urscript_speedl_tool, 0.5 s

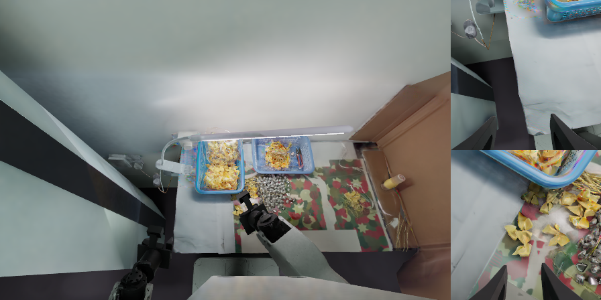R 81 872 168, -25 89 38, 85 1 53, 31. L -214 827 71, 11 77 63, 99 0 -17, 49. Base. Head 0 63. Camera 979, 0 89 45, 100 0 0

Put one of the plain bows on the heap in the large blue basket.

speedl(in_tool([-0.036, -0.010, 0.039, 0.02, -0.04, 0.00]), a=5) # right
rq_move(167) # right
speedl(in_tool([0.000, 0.000, 0.000, 0.00, 0.00, 0.00]), a=5) # left
rq_move(115) # left
set_base([0.000, 0.000, 0.000])
set_head([0.00, 0.00])
